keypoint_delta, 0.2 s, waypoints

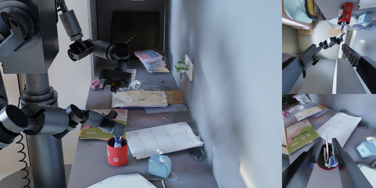R -89 655 1168, 42 57 71, 82 10 -57, 18. L -144 607 1429, -17 15 -97, 98 10 -16, 52. Camera 818, 0 40 92, 100 0 0

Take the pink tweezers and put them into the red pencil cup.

R490448490468478529529471507 L501499500495499501504501500
